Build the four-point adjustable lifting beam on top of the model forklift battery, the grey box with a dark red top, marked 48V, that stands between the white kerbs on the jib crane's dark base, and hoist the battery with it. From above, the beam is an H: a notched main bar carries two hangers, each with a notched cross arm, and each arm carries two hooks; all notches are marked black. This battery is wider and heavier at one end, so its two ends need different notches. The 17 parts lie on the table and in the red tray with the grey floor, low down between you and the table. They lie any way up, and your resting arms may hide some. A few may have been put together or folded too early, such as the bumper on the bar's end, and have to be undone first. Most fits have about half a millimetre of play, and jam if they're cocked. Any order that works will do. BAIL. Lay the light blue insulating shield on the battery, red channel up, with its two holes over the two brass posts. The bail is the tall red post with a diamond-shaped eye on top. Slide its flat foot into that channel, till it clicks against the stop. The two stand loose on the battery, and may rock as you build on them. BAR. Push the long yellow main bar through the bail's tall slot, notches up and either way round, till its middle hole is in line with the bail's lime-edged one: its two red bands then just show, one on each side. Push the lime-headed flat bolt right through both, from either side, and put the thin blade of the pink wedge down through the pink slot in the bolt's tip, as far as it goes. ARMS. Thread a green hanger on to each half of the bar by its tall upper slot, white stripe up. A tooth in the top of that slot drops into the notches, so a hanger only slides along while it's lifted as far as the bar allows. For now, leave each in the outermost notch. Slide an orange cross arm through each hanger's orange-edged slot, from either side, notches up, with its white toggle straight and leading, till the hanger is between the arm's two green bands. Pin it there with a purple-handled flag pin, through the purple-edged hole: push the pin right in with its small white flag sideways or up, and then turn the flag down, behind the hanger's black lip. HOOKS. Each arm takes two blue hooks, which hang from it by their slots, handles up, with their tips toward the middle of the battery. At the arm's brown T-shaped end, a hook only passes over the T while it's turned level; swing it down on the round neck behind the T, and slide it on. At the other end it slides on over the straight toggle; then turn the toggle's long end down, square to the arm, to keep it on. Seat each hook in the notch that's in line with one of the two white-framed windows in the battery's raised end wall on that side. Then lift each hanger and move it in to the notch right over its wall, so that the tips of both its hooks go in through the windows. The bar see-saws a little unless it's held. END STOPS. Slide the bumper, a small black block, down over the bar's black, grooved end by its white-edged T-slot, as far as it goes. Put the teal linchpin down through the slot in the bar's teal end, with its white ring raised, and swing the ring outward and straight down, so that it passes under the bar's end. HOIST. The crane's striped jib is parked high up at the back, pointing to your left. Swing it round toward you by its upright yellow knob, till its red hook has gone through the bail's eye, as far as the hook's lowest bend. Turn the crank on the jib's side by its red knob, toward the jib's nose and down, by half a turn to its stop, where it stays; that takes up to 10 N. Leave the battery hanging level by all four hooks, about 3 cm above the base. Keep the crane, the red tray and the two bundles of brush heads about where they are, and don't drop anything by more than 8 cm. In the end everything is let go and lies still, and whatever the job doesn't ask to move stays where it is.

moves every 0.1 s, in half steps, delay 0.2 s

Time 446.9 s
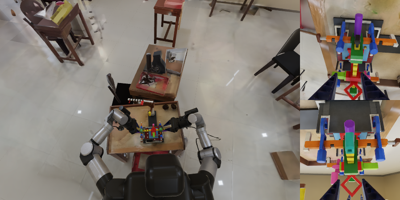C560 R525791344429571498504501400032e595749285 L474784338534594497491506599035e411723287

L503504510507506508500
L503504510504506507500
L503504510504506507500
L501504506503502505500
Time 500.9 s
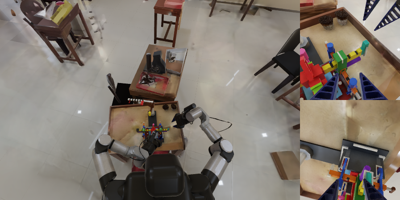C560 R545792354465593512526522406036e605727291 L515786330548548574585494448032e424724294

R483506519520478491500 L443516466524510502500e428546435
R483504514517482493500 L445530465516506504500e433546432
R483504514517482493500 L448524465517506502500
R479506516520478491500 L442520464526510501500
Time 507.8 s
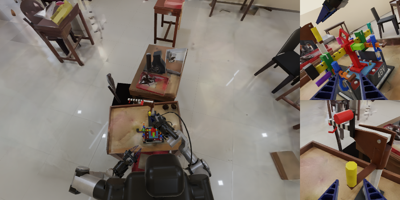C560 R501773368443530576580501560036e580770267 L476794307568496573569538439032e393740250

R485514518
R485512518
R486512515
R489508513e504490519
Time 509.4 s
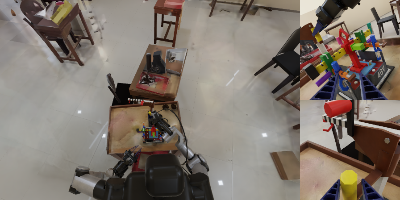C560 R495781377443530576580501560030e577767274 L476794307568496573569538439032e393740250

R501500502500500500495
R500500500500500500495
R499500498500500500495
R500500500500500500495
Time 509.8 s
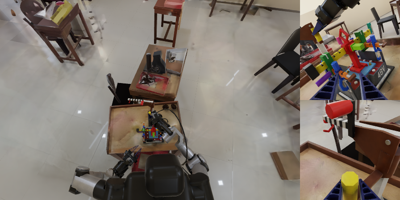C560 R495780377443530576580500560023e577767274 L476794307568496573569538439032e393740250

R500500500500500500495
R500500500500500500495
R500500500500500500495
R500500500500500500508
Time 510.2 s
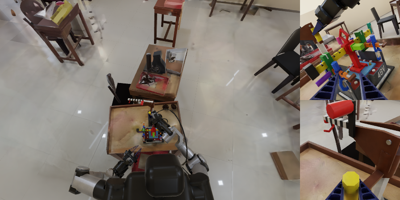C560 R494780376443530576580500560020e577767274 L476794307568496573569538439032e393740250

hold
hold
hold
R513500499
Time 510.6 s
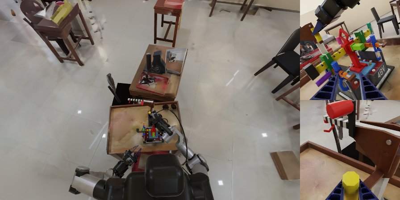C560 R494780376443530576580500560020e577767274 L476794307568496573569538439032e393740250

R528500496
R538500499
R540500502
R541500507
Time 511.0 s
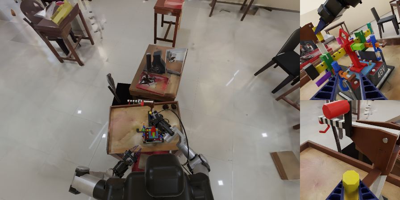C560 R497780376442530576580501560020e580767273 L476794307568496573569538439032e393740250

R542500508
R544500512
R543500514
R543500519
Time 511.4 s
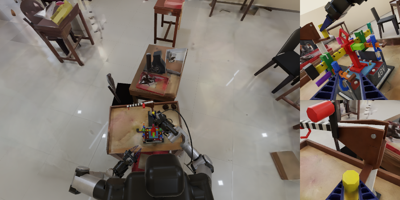C560 R503780376442530576579501561020e585765272 L476794307568496573569538439032e393740250

R543500522
R543500526
R541500527
R539500531
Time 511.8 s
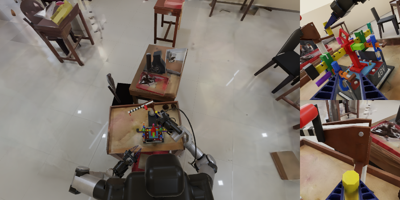C560 R510780378442530575579501561020e591762273 L476794307568496573569538439032e393740250

R536500530
R531500530
R527500531
R525500532
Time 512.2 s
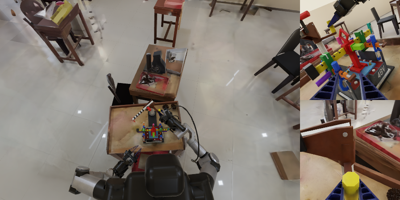C560 R516780383442530576580501560020e594758275 L476794307568496573569538439032e393740250

R521500532
R519500533
R516500532
R510500522
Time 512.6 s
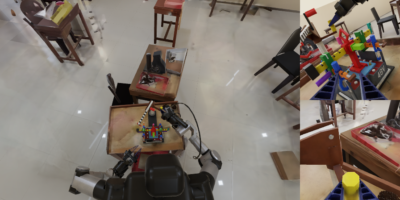C560 R520780389443530576580501560020e596754279 L476794307568496573569538439032e393740250

R507498519
R507498519
R506500518
R505498516
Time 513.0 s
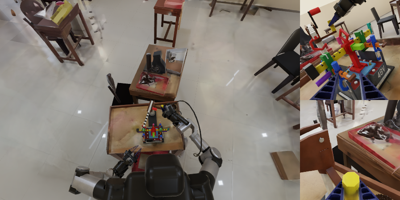C560 R522780393443530576580501560020e596751282 L476794307568496573569538439032e393740250

R504498511
R503498510
R503498512
R504498514
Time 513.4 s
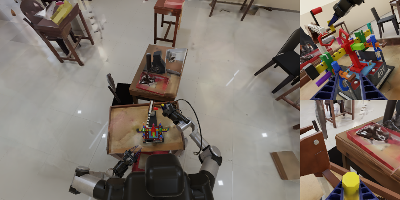C560 R523780395443530576580501560020e595749284 L476794307568496573569538439032e393740250

R503498512
R501498506
hold
hold
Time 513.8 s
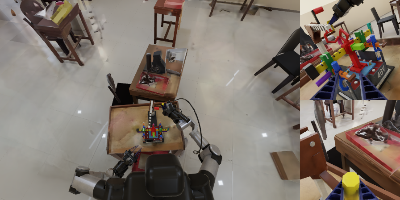C560 R523780397443530576580501560020e595748286 L476794307568496573569538439032e393740250

hold
R501498506
R503498512
R502500511
R501500509
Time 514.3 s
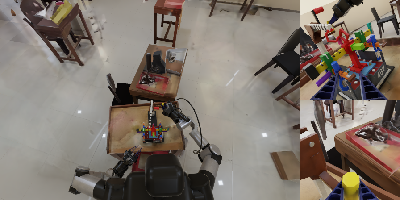C560 R523780398443530576580501560020e595748286 L476794307568496573569538439032e393740250

R502498511
R502498508
R501500509
R501500513
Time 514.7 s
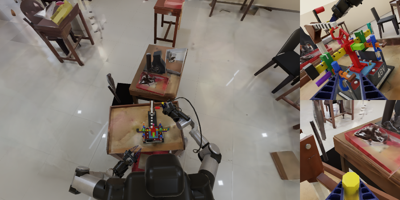C560 R523780399443530576580501560020e594747288 L476794307568496573569538439032e393740250

R502498511
R502498503
hold
hold
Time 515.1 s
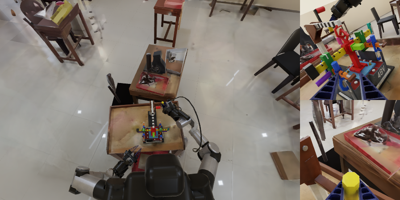C560 R523780401443530576580501560020e593746289 L476794307568496573569538439032e393740250

hold
R501498502500500500518
R501498502500500500518
R500500500500500500512
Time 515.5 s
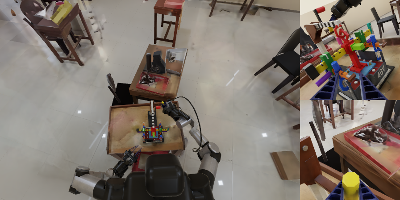C560 R523780401443530576580500560023e593746289 L476794307568496573569538439032e393740250

hold
hold
hold
hold
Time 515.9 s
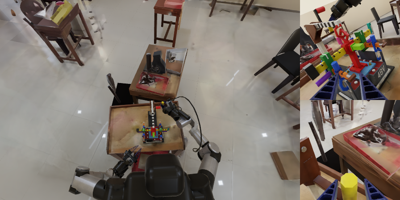C560 R524780401443530576580500560038e594746288 L476794307568496573569538439032e393740250

R506496487
R516492475
R531484461
R538480450
R528476468491510508500
R513474490479520516500
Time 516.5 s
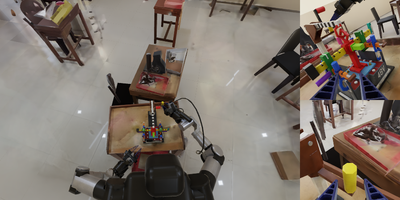C560 R528778395443530576580500560038e598747284 L476794307568496573569538439032e393740250

R500470500477522520500
R503476501477522520500
R497478499477522520500
R496480498476524518500
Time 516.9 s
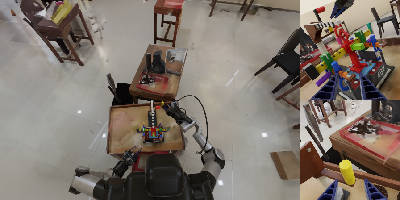C560 R531774393450536579587518547038e599750281 L476794307568496573569538439032e393740250

R494478497477524520500
R492478498477522520500
R494480497479522519500
R493478495479524519500
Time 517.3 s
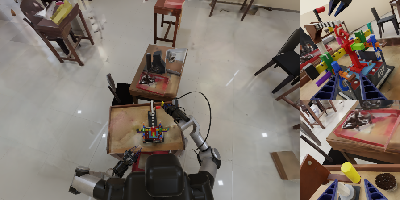C560 R531771392459544579589538525038e594752283 L476794307568496573569538439032e393740250

R493482492476524518500
R492480493477522520500
R494480494477522520500
R495482491476524518500
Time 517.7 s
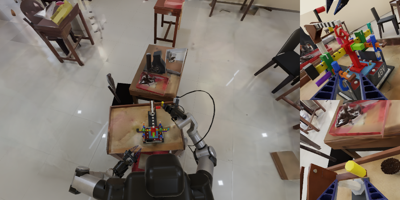C560 R530768390465553577585553502038e588751287 L476794307568496573569538439032e393740250

R495482491476524518500
R492484491477522520500
R495484491477524520500
R493484488476524518500
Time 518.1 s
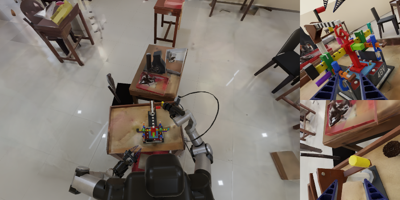C560 R529765388470562573575562477038e583749291 L476794307568496573569538439032e393740250

R493482488476522518500
R495482487477522520500
R494482485477524520500
R491484484474524519500
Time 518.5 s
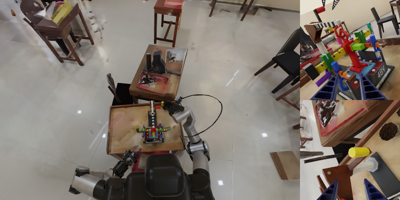C560 R528762385473570566559566454038e577746295 L476794307568496573569538439032e393740250

R490482483474522519500
R490482483477524520500
R487482482477524520500
R486482480474522519500e502470515
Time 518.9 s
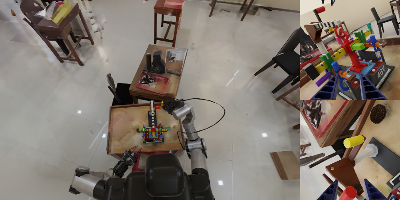C560 R526759382473578557540563433038e573742299 L476794307568496573569538439032e393740250

R485482481476522518500e508468514
R489486485482520513500
R486492487485512511500
R486492492489508509500
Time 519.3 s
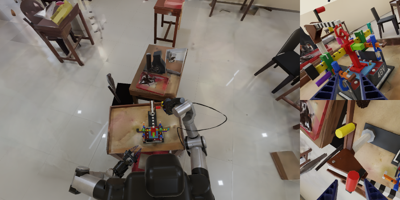C560 R523756378471583548518554418038e572737301 L476794307568496573569538439032e393740250

R487494494492508507500e515482505
R487494494494506506500e521482504
R495496496497504502500
R491496496495504503500
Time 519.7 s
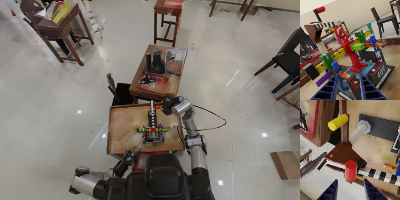C560 R520755376468584543509548413038e572735302 L476794307568496573569538439032e393740250

R488496495493506504500
R491496496495504503500e515482503
R496496498e520486502
R504502502
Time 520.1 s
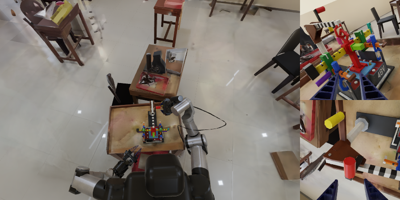C560 R518754375467585541505545411038e572733303 L476794307568496573569538439032e393740250

hold
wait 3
R493516508
R488530516
R493530511
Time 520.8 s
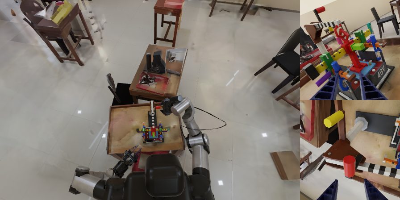C560 R518754375467585541505545411038e574731303 L476794307568496573569538439032e393740250

R495526507e511502498
R493522508e511500498
R498522508
R495514507
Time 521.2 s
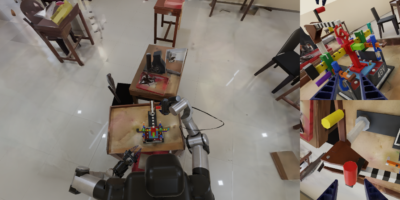C560 R516760378467585541505545411038e574732303 L476794307568496573569538439032e393740250

R496512505
R498510504
R498510504
R498512504
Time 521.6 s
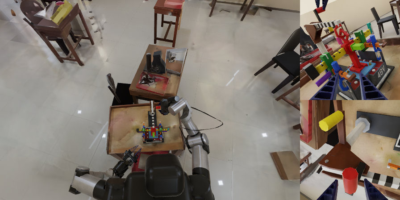C560 R515762379467585541504545411038e573732303 L476794307568496573569538439032e393740250

R498512504e508500498
R499512503e511498498
R501506502500500500495
R500500500501500502495
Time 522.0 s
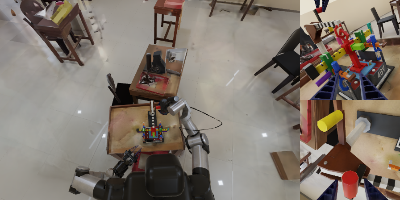C560 R514764380467585541505545411038e573732303 L476794307568496573569538439032e393740250

R500500500501500502495
R502500499500500500495
R502500499500500500495
R502500499500500500495
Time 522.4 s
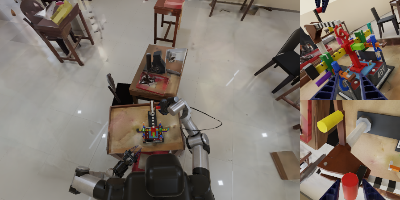C560 R514765380467585541505545411032e574732303 L476794307568496573569538439032e393740250

R500500500500500500495
R500500500500502500495
R500500500500502500495
R500500500500500500495
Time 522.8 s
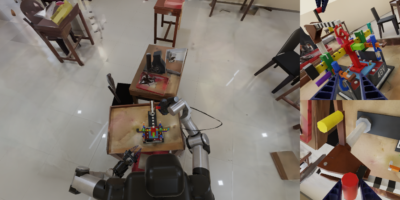C560 R514765380467585541504545411025e574732303 L476794307568496573569538439032e393740250

R500502500500500500495
R500502500500500500495
R500502500500500500495
R500502500500500500495
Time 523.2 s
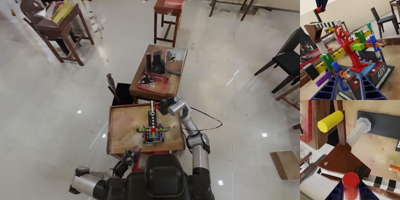C560 R514764380467585542504545411021e574732303 L476794307568496573569538439032e393740250

R500502500500500500508
R502500499
R502500499
hold
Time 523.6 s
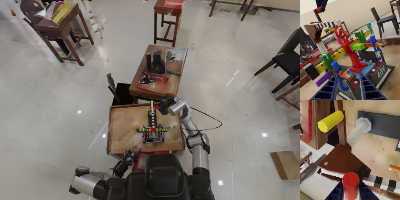C560 R514764380467585542504545411021e574732303 L476794307568496573569538439032e393740250

R501502495
R502502487
R501502486
R501504486
R503504485
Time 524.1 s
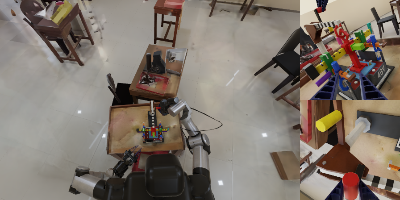C560 R514764379467585542504546411021e575733302 L476794307568496573569538439032e393740250

R503506485
R501506486
R501508486
R502508487
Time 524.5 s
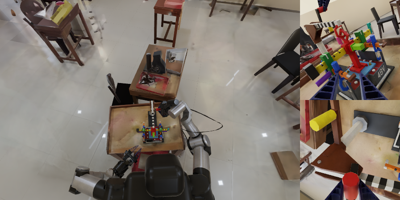C560 R515765376467585542504546411021e577735301 L476794307568496573569538439032e393740250

R502510487e516500495
R502510487e518500494
R502510487
R502512487
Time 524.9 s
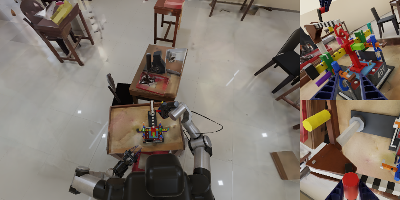C560 R515766373467585542504545411021e579736300 L476794307568496573569538439032e393740250

R502512487
R501512490
R502512492
R500512493
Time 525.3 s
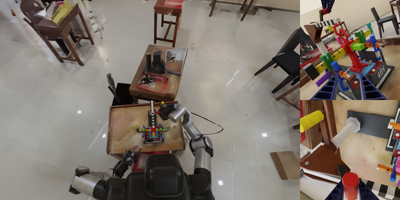C560 R515769371467585541504545411021e580738299 L476794307568496573569538439032e393740250

R500512493
R501512495
R501512495
R501514495
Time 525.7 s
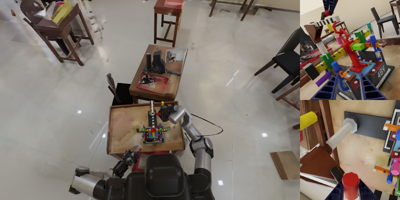C560 R515771369467585541504545411021e581740298 L476794307568496573569538439032e393740250

R501514495
R501510497e509498499
R501510497e509496499
R502512499
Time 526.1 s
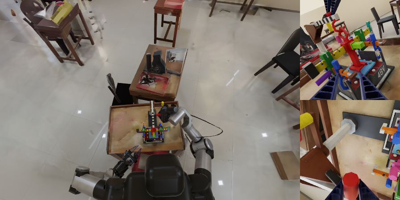C560 R515773368467585542504545411021e582742296 L476794307568496573569538439032e393740250

R502510499
R502506499
hold
hold
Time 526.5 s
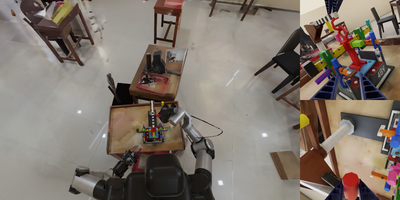C560 R515775367467585541504545411021e583742296 L476794307568496573569538439032e393740250

hold
R502512499499500498504
R502520499
R501524502
R501524502
R500524504
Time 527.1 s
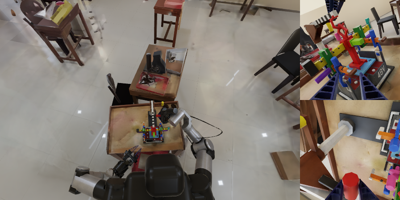C560 R515777367467585541504545411021e583742295 L476794307568496573569538439032e393740250

R501524506
R501524509
R501522509
R500520512
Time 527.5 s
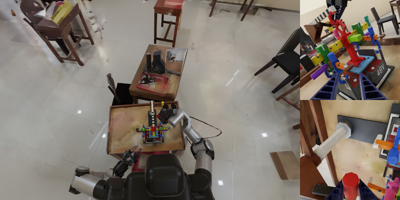C560 R515782368467585541504545411021e583744295 L476794307568496573569538439032e393740250

R501520513
R500520516
R500518516
R501516518
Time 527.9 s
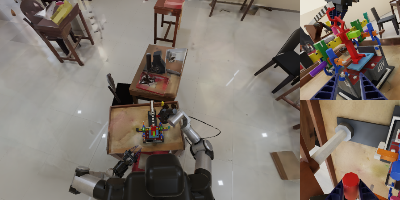C560 R515785370467585541505545411021e582745294 L476794307568496573569538439032e393740250

R501514518
R500512521
R500510521
R500508521
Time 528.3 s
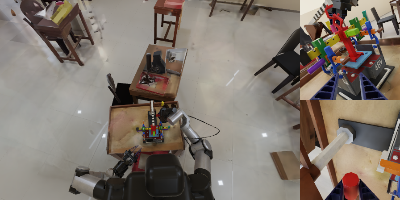C560 R515788373467585541504545411021e580745295 L476794307568496573569538439032e393740250

R500508521
R500506521
R501502518
R500502516
